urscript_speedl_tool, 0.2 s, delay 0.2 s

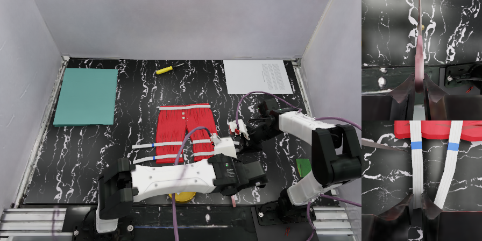R 246 912 440, -67 74 -7, -8 2 100, 12. L 169 805 275, 18 84 52, 97 -25 7, 9. Camera 945, 2 85 53, 100 -2 0

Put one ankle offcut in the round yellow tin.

speedl(in_tool([0.002, 0.000, -0.002, -0.01, 0.00, -0.01]), a=5) # right
rq_move(255) # right
speedl(in_tool([0.000, 0.000, 0.000, 0.00, 0.00, 0.00]), a=5) # left
rq_move(255) # left
